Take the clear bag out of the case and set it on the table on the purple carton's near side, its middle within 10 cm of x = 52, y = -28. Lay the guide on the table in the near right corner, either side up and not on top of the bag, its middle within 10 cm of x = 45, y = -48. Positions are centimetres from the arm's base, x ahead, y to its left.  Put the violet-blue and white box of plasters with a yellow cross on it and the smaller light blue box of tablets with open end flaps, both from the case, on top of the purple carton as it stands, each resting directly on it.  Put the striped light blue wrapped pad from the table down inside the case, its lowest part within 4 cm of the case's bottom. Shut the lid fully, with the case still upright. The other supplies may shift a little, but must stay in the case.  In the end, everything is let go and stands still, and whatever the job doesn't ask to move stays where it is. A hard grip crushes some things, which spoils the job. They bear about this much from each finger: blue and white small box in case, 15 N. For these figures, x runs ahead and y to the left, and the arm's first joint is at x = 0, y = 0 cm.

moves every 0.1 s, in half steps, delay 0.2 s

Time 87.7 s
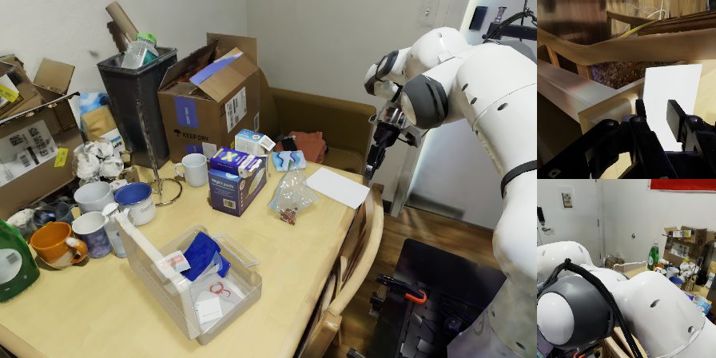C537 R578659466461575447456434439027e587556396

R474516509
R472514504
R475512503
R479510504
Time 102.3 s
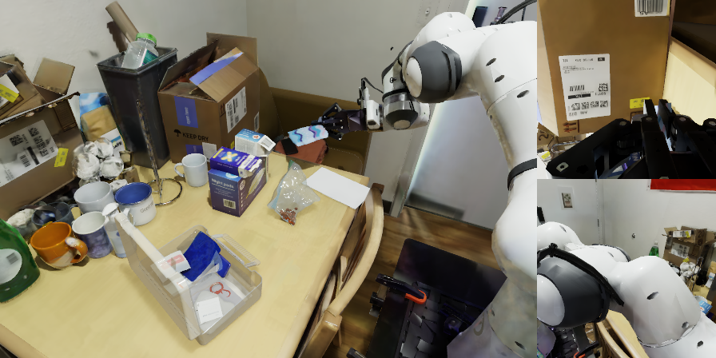C537 R535632505406524525524597494011e585544393

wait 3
R500488490
R498478479
R496452454500496500490
R495428427
R491396390501492496490
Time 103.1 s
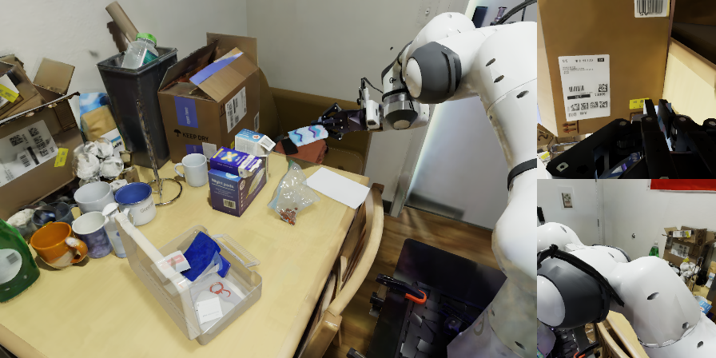C537 R535632505406524525524597494011e585543393

R486374358503490495490
R478374326506486493490
R473382304506482491490
R463414283508480490490
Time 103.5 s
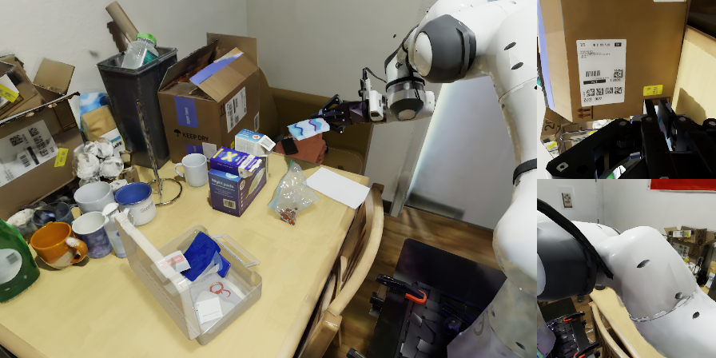C537 R533620497406525522525597496011e584531387

R456442276511476488490
R451468273511476486490
R448484274514474485490
R449488278514474485490
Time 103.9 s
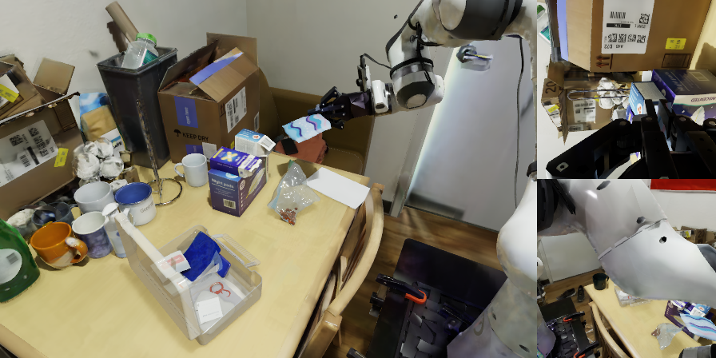C537 R526608473405529512530595503011e583512373

R449488280514474485490
R446490286516474485490
R441492289515474487490
R431502297515476487490
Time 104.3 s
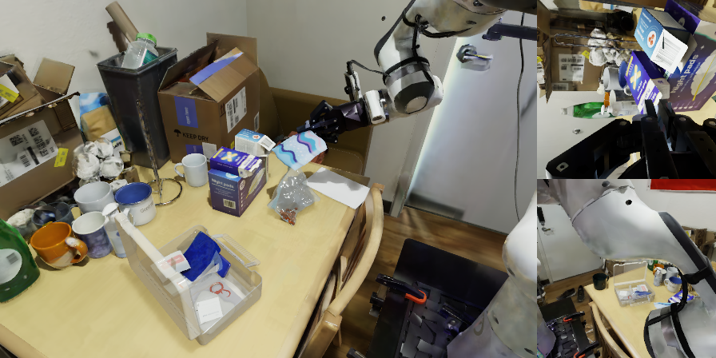C537 R516608446407536501536592513011e582501359

R426514304513476486490
R417526316513478488490
R408536329512482490490
R400546348510486494490
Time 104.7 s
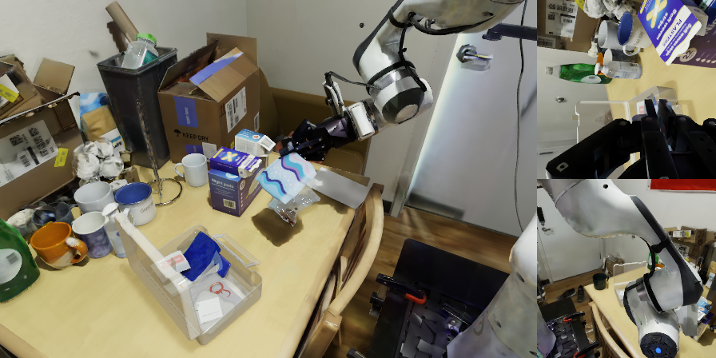C537 R505610423410542492540589523011e582495348

R393556360510488494490
R390564372507488495490
R386574383507488495490
R388580394507490495490
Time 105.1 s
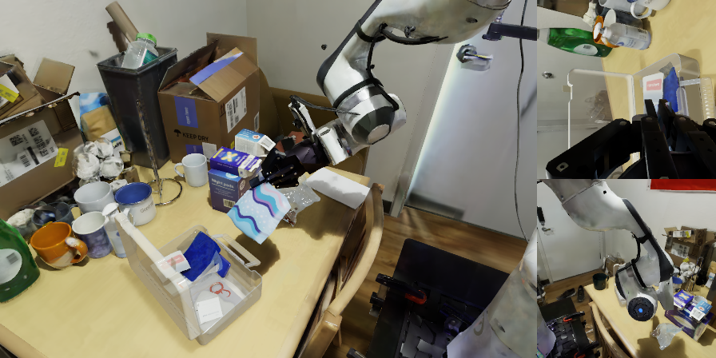C537 R486617398413548484541585532011e576494342

R387582406507490495490e408538511
R403580428507492495490e410542511
R420578446505494495490
R445572470505498497490
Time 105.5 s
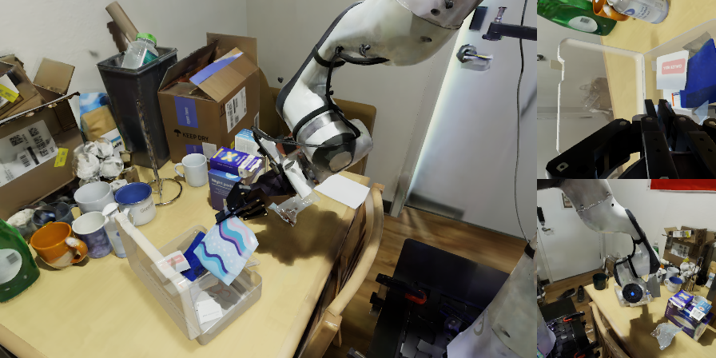C537 R468626380416550480541584536011e566497343

R462566488
R476564499
R481562502
R485558501
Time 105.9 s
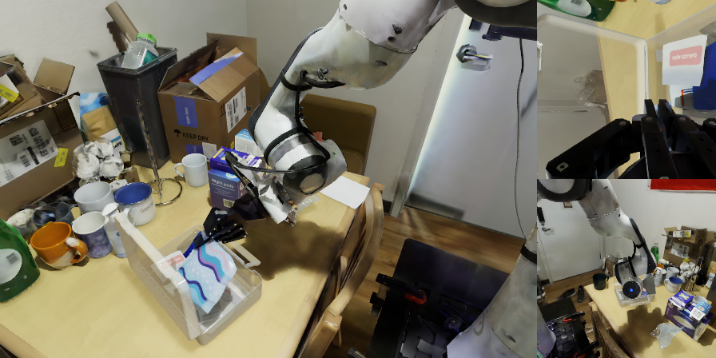C537 R459636373417551478541583538011e556503345

R486554499
R490538498
R492522498
R502510500503500503522
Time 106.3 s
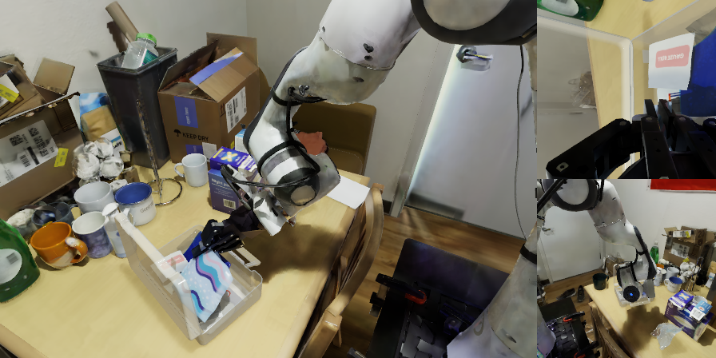C537 R457644373418552479542582538011e551507348

R512502503503500503522
R523498505503500503521
R535498508502502502513
R549498511
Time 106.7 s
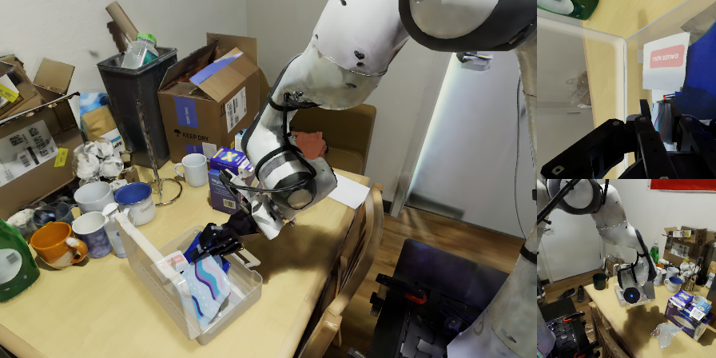C537 R456646374418553479542582539024e550509349

R559498511
R562494507
R561490503
R555492500
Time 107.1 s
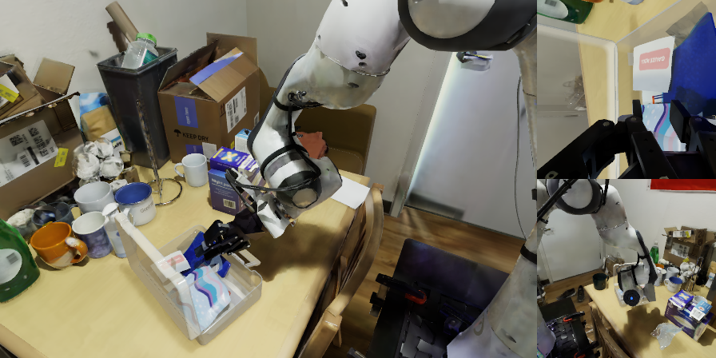C537 R459647376417553480543582538033e550509350

R542488493
R529484488
R522482484
R522482484
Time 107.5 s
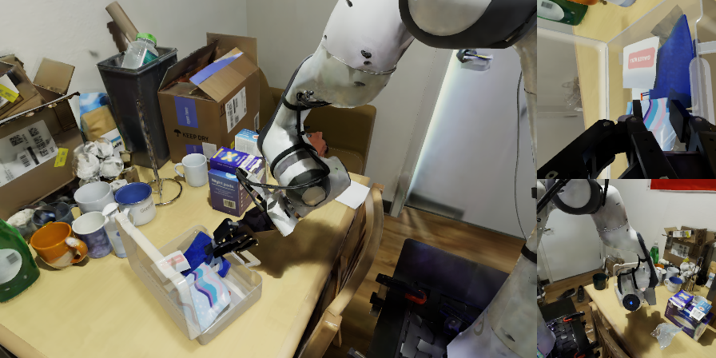C537 R464648379418553481544581538033e552509351

R522482484
R521484488
R514486491
R507492495
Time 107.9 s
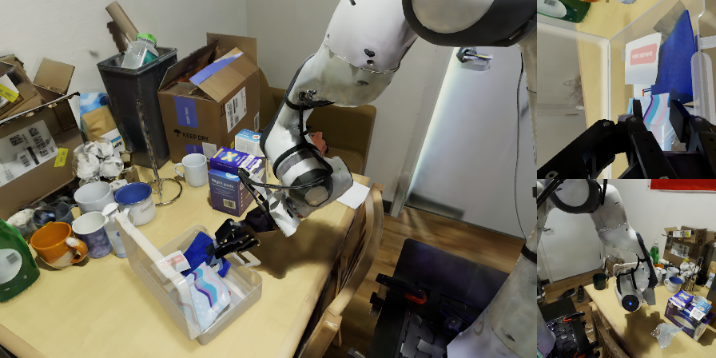C537 R465647377417552480543582539033e552508350

R501498496
R498502500
R496506499
R496506501
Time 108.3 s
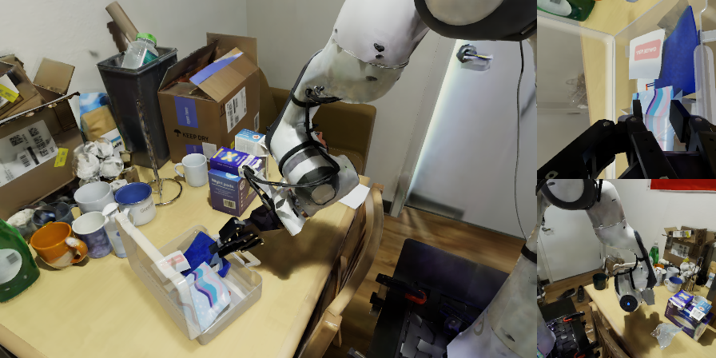C537 R467645377417552480542582539033e554506349

R496506501
R498506502
R497506503
R497506503
R497506503
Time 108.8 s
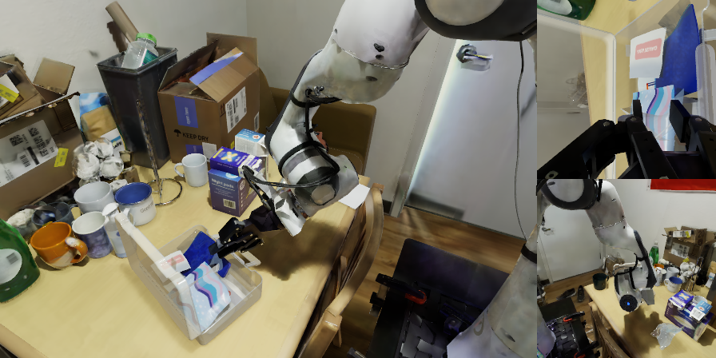C537 R467645376417552480542582539033e554506349

R497506503
R497490503
R499474504
R502440502502496500500
R508406502504494499500
R518380492517478497538
R531368480528464496538
R544370467542446497535
R552378458552434495526
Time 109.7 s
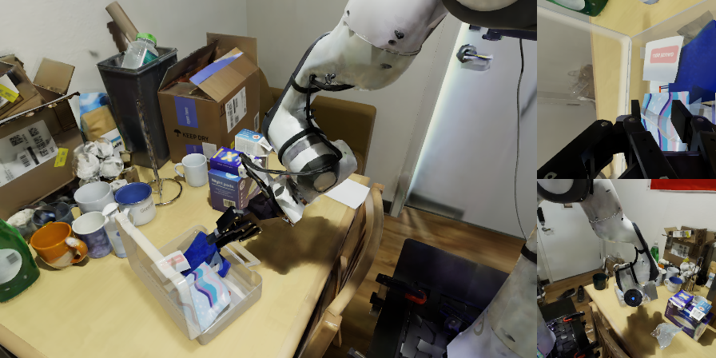C537 R467636377419552475537580547040e559502345

R549392453560424498517
R541402452565418502509
R524416456565414510500
R509430459566410516500
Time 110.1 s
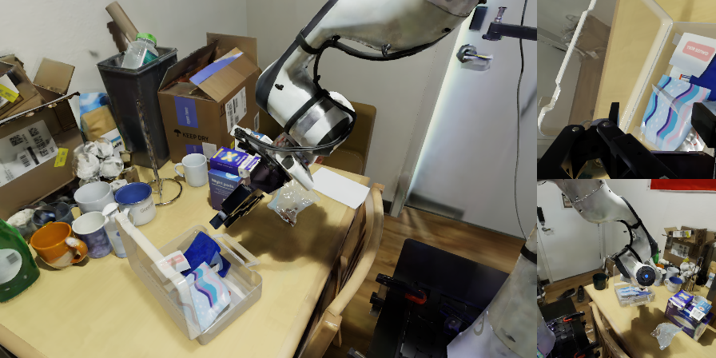C537 R471620372431561462514564576070e570494337

R492440463563404520500
R478446469560402523500
R467450472560400525500
R463450474558400525500
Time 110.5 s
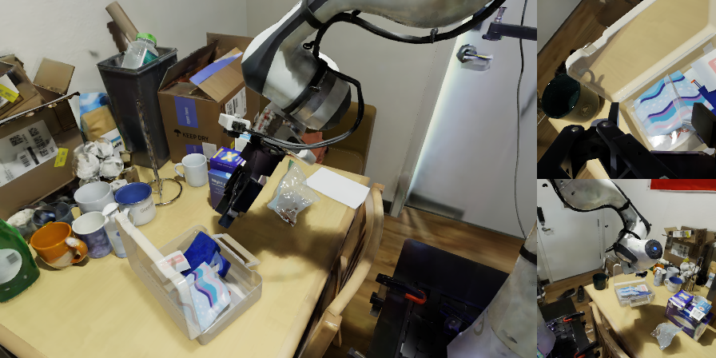C537 R473610365447572455471535589070e576491331

R461450473558398525500
R460450475558398525500
R458450475558398525500
R458450475559398523500
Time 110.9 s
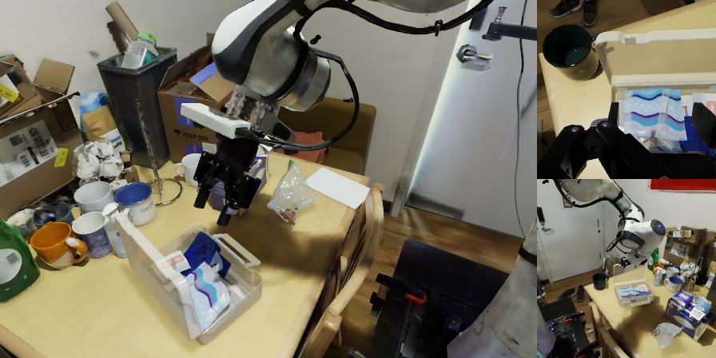C537 R470605362461580454431508572070e576490329

R455458470557396518500
R452464465556394516500
R443478459553394509500
R435490457551396503500
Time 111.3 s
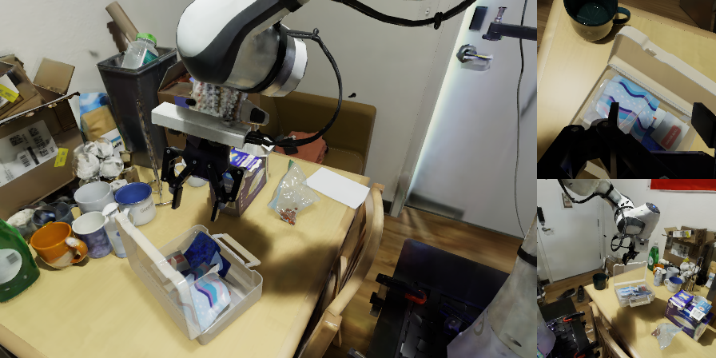C537 R464599357477591465403482518070e574490327

R431500459547402498500
R429506460544408495500
R435514468536422495500
R444516474529434496500
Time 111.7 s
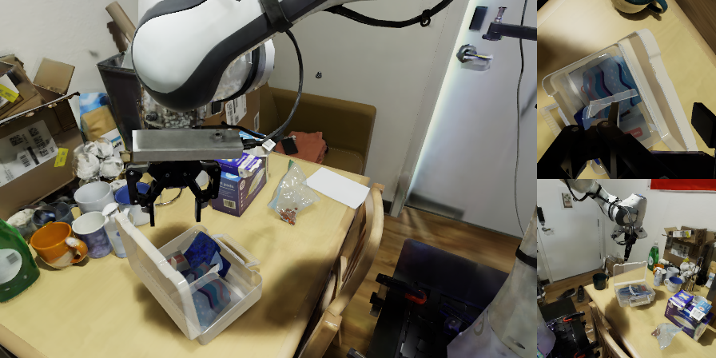C537 R457598350490598483409484463070e570491325

R458524487517456497500
R470530496510472500500
R477520501504486501500
R479508502502492502500
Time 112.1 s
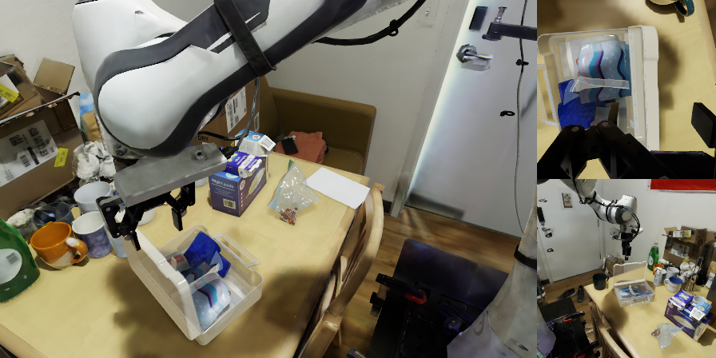C537 R452602345497600495424494435070e564494325

R478496499501494504500
R478490499501496506500
R480488500501496506500
R480490498501496504500
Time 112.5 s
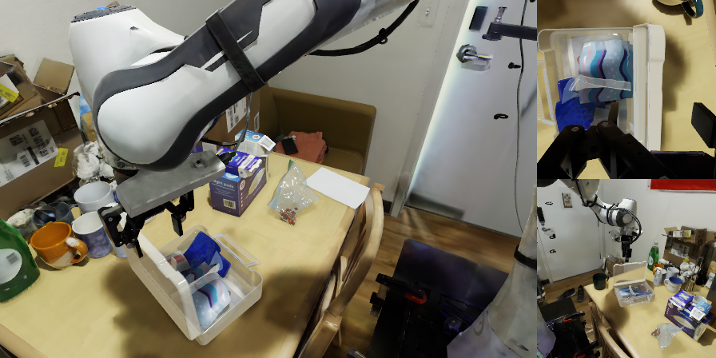C537 R452605346498600496427496432070e562495326

R484492499
R488496497
R494500501
R498502502
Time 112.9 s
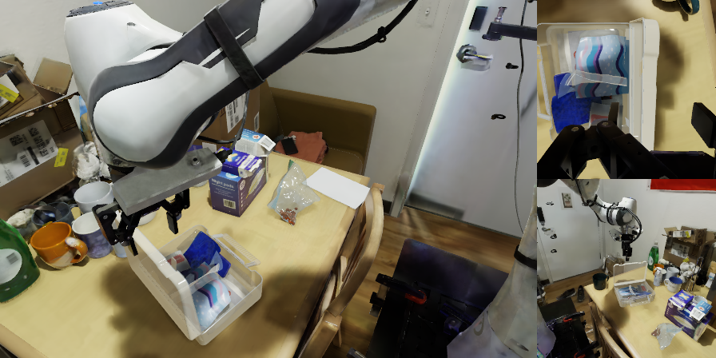C537 R450604345497600497428495431070e562495326

R499502504
hold
hold
hold
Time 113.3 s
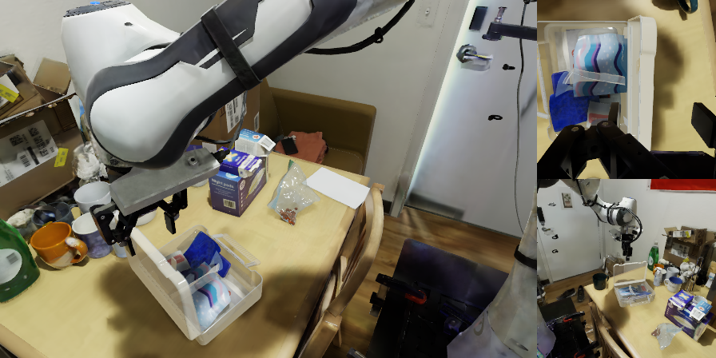C537 R449604346497600496428495431070e561495326

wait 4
R502514500
R504528501
R505554503
R507576504
R520584512497500503478
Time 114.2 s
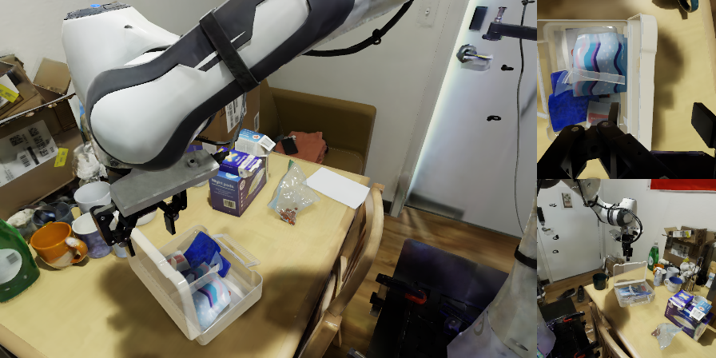C537 R448605346496600496428495431070e560496326

R530582521492500507478
R550558535487500514481
R562536544479502520490
R573524550477502524500
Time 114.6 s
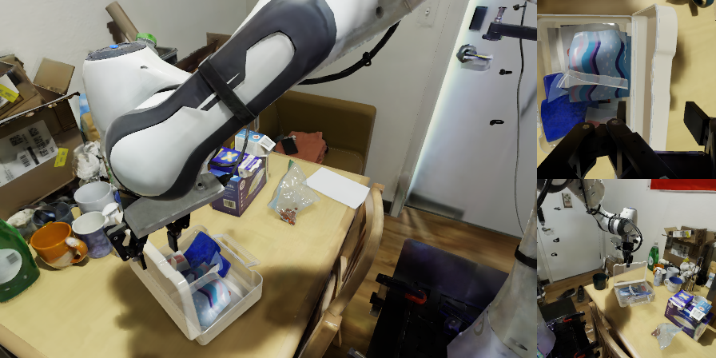C537 R449617348495600495429493430054e557497329

R581518552476502526500
R582520546476502526500
R581526540476502526500
R576534535476502526500
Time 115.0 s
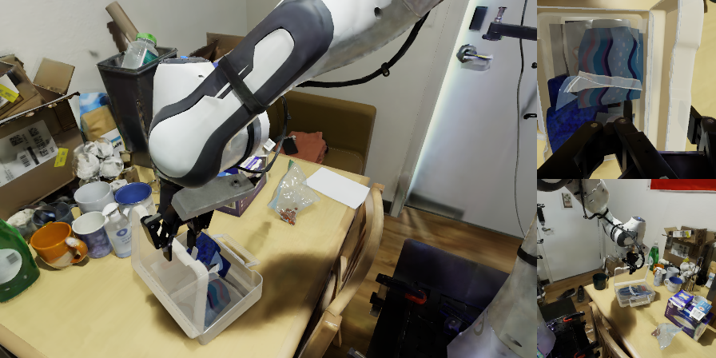C537 R456623357484597483430477432048e560497332

R571542534478502526500
R563550532478502526500
R555560530478502526500
R546570526478502526500
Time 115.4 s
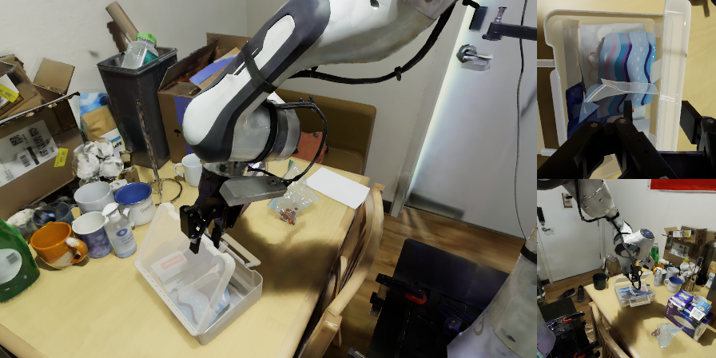C537 R466628364472591471434459436048e563496336

R540578521476502526500
R535572518477502524500
R529564517477502522500
R524538520483502515500
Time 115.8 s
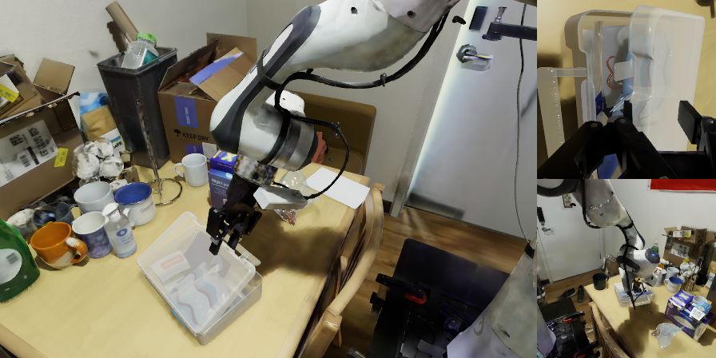C537 R472637369462585463440447441048e562499343

R520514523488502510500
R518486522492502507540
R518464520495504505540
R521430519497502503539
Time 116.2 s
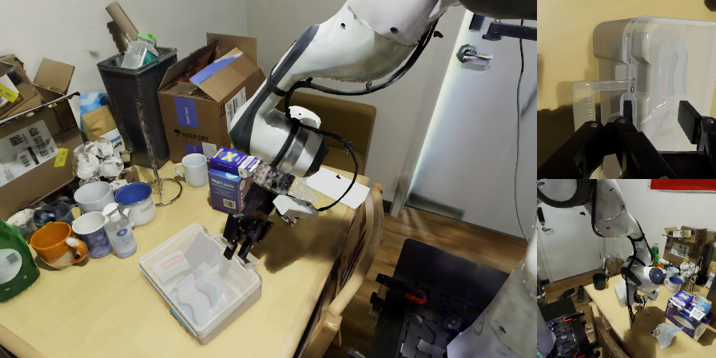C537 R478646373456578456444438445049e561503351

R527398518498502502530
R531376517498502502522
R536364514498504500513
R538386506497504497500
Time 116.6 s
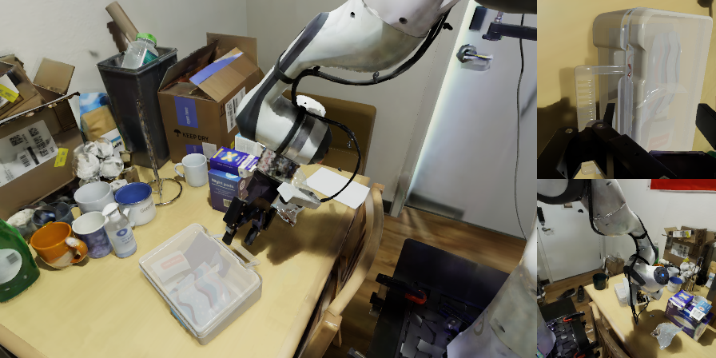C537 R479639378454576455446436445081e565501350

R540410496497504495500
R535448487495504493500
R530474484495506493500
R526490483495506495500
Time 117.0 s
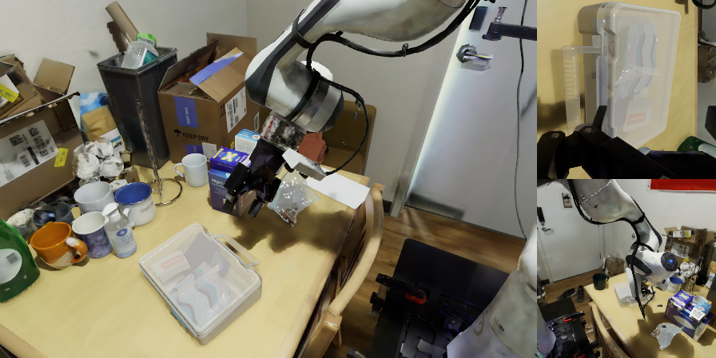C537 R480623381452576456448435444090e571495343

R524494483495504495500
R522494484495504495500
R519492488495504495500
R517490489497504495500
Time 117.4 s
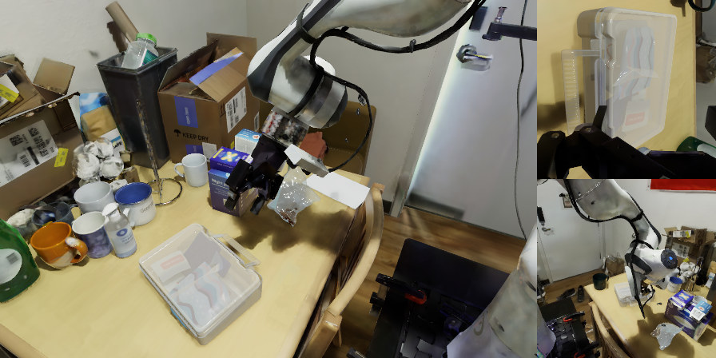C537 R482621381453576456447435445090e573494341

R512492492
R508494493
R501496494
hold
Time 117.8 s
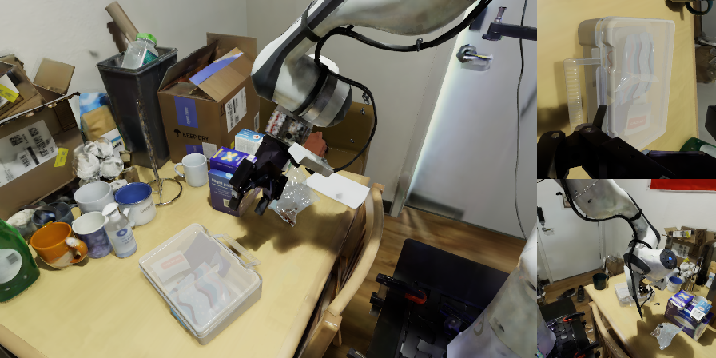C537 R484621380454576455445435447090e574494340

R496502499
R498504502
R499504504
R499504504
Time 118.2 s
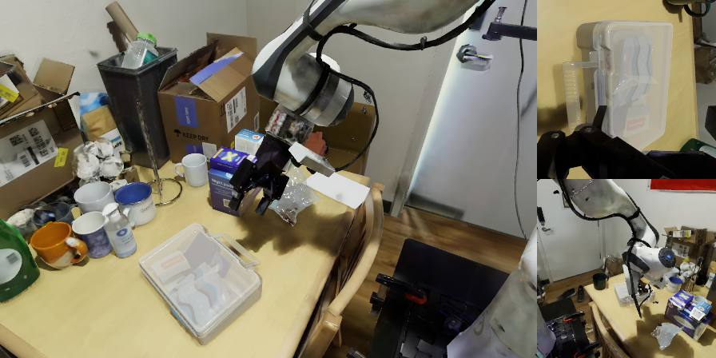C537 R484620379454577455445436447090e574493339

R497504503
R498504502
R498504502
R498504502
R498504502
R498504502
R497504503
R497502503
R497500503
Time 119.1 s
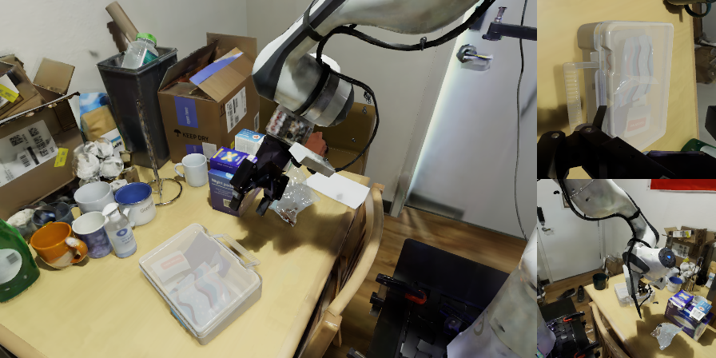C537 R484620379454577455444436447090e574493339

R495500503
R495498503
R495498503
R495500503
R497500503
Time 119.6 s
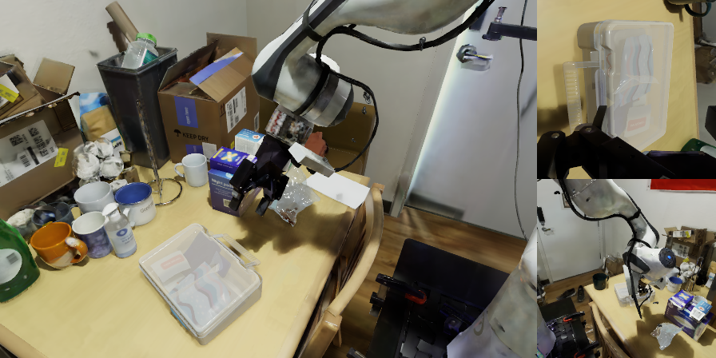C537 R484620379454577455444436447090e574493339

done
